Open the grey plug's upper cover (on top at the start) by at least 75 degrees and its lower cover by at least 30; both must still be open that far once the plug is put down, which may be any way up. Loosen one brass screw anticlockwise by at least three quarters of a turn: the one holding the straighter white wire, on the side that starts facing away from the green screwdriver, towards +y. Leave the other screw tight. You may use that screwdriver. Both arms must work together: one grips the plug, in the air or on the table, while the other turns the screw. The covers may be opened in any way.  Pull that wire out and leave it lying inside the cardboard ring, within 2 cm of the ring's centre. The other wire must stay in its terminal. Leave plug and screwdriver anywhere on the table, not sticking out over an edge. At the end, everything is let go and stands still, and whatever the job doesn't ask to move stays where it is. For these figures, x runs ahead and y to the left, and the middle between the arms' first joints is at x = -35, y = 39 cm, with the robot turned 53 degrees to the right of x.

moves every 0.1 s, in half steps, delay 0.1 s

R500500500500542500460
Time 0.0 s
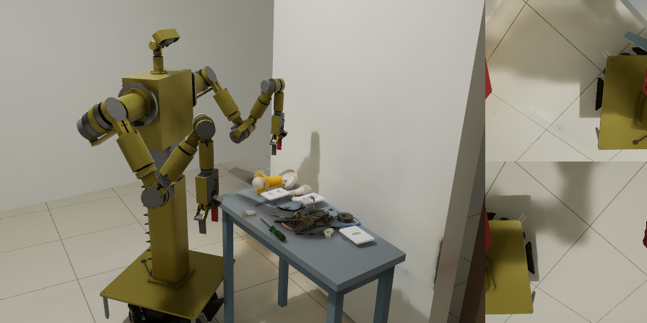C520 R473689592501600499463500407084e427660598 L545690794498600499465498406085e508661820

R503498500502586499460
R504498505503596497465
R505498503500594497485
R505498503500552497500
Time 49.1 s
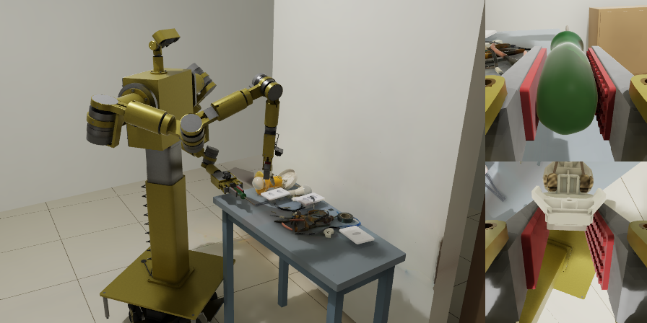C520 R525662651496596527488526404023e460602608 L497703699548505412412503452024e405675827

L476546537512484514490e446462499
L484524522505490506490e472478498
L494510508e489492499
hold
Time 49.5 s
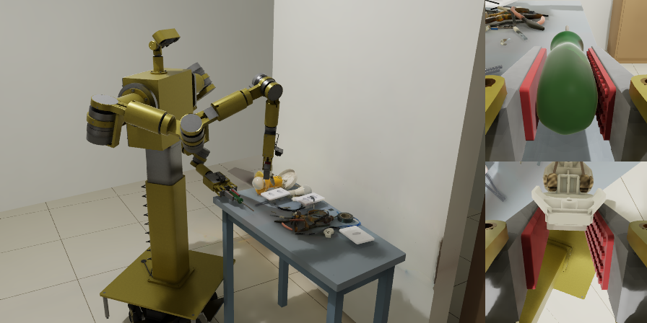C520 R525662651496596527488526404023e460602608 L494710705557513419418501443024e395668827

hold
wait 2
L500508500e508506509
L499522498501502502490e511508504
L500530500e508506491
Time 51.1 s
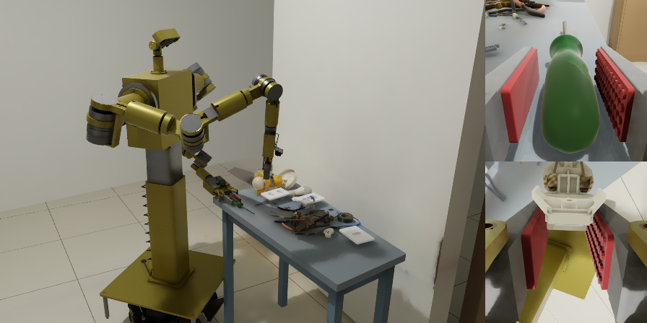C520 R525662651496596527488526404023e460602608 L494716706557514419418500443038e395669825

L497496497e491494487
L501502502
hold
L505460493
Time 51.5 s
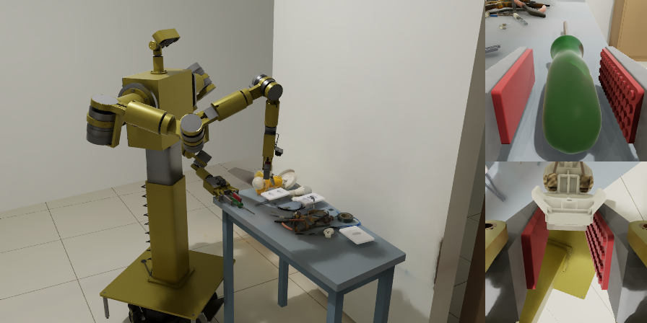C520 R525662651496596527488526404023e460602608 L494715705557514419418500443040e398670827

L509420486
L510402469500504497478
L511406455500506497478e661556547
L508444469499504498485e568522499
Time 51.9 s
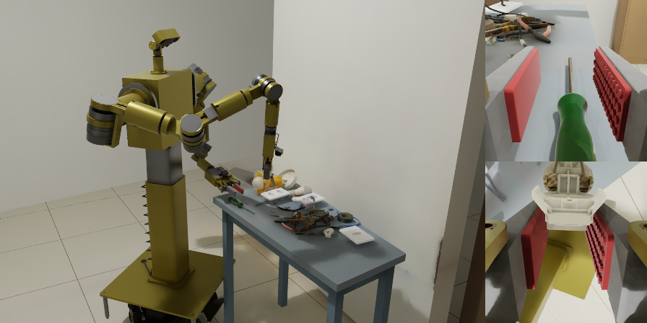C520 R525662651496596527488526404023e460602608 L497701702558515420419500442024e420680844

L502482490
hold
hold
hold
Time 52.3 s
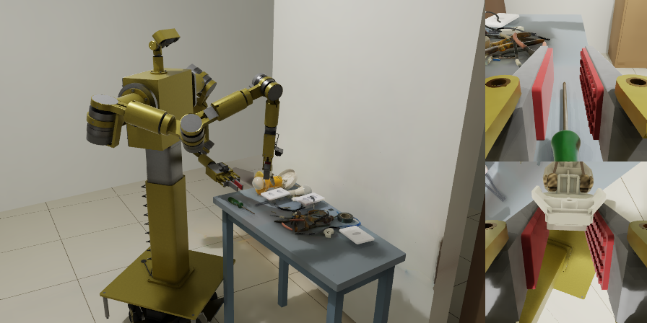C520 R525662651496596527488526404023e460602608 L498696700557514419418500443017e427682844

hold
L505494496499502496500e503502497
L515478484498504489500e515506490
L529460469496508477500e530512479
L537442457497512466500e543514473
L542430447497514457500e556516464
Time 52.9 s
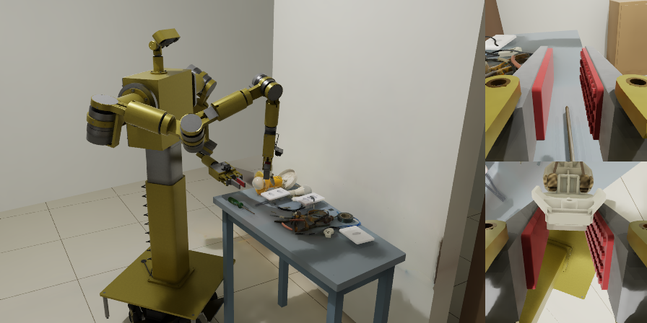C520 R525662651496596527488526404023e460602608 L502690695554506416416510447017e432684841

L542420439496518450500e568516456
L540414430498520443500e578512450
L536418429501522441500e586508443
L530426428504526438500e594500441
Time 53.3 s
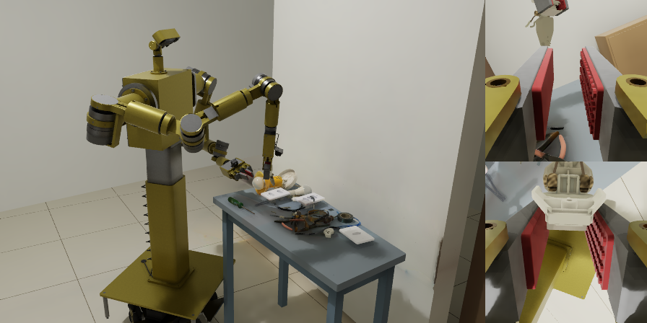C520 R525662651496596527488526404023e460602608 L509673681539486409419542459017e447686832

L527440431508526437500e592492435
L531448435512526438500e598484433
L531462441518526439500e599474434
L537476449522522443500e598466435
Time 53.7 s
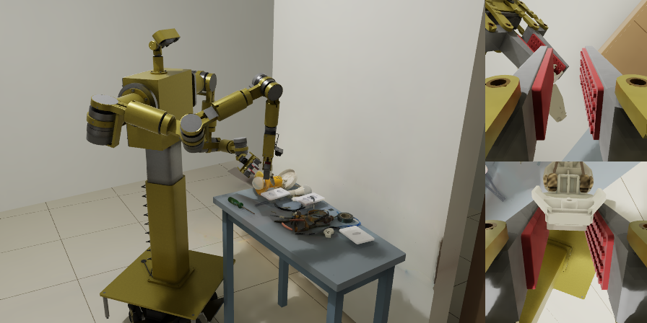C520 R525662651496596527488526404023e460602608 L514662666510482402441578480017e467684819

L544486459523520450500e592458441
L547492469524520452500e587452442
L552494478525516456500e579448444
L553494488525514465500e568446451
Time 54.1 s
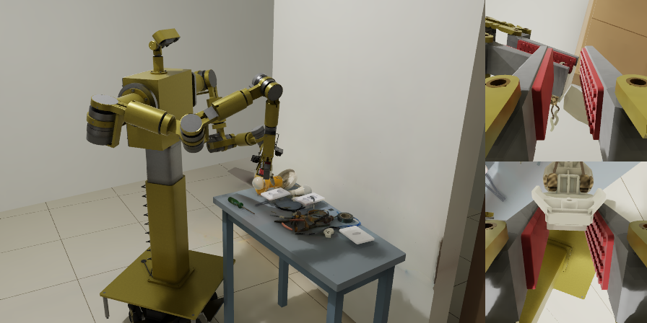C520 R525662651496596527488526404023e460602608 L522661658490501400473596504017e486675806

L550494496525512470500e558448457
L545494500521508476500e548454463
L537494502515506481500e534462472
L527494503512504487500e525472480
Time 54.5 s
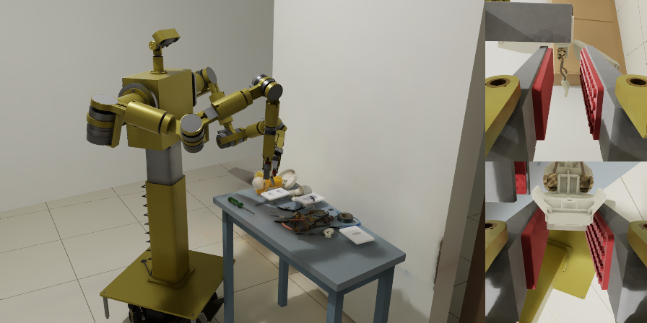C520 R525662651496596527488526404023e460602608 L532661658484521403494597522017e497666798

L515494502508502493500e514484488
L506496500e505494496
hold
hold
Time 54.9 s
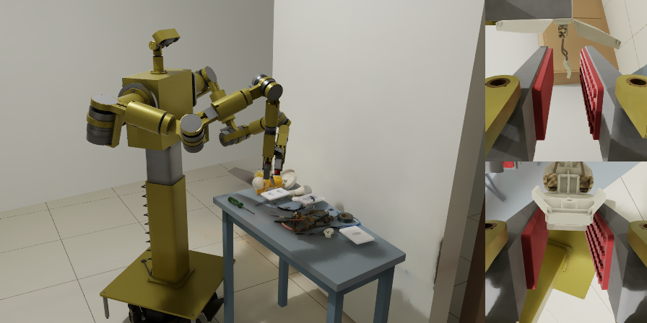C520 R525662651496596527488526404023e460602608 L535660658484526405500596527017e501662795

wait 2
R500498506
R499498511
R498496513
R498496513
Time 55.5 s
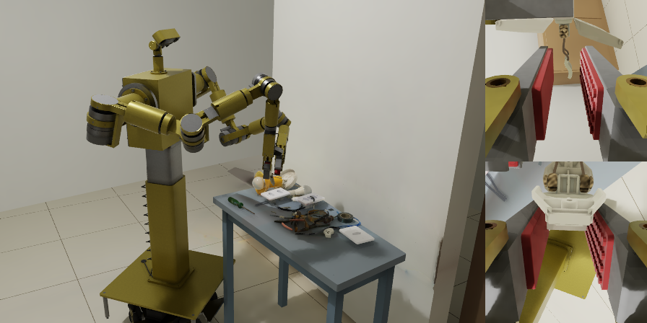C520 R525662652496596527487526404023e460602609 L535660658484526405499596527017e501662795

R499498511
R499498508
R500498506
R500498506
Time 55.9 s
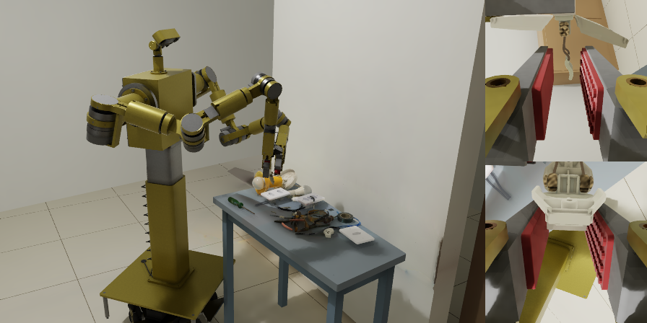C520 R524662654496596527487526404023e460601610 L535660658484526405499596527017e501662795

R501498507e500486497
R501496507e500484497
R500498503
R501498504
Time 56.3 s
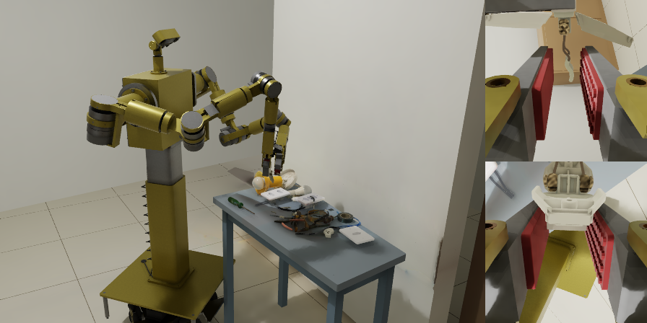C520 R524661656496596527488526404023e460600610 L535660658484526405499596527017e501662795

R501498504
R501498504
R501500504
R500500506
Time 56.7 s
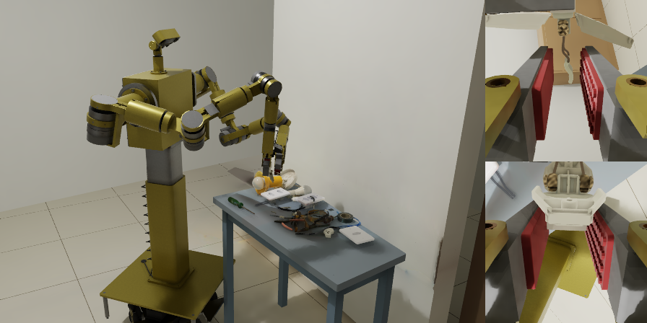C520 R524661657496596527488526404023e460599610 L535660658484526405499596527017e501662795

R501498504
R501498504
R501498504
R501498504
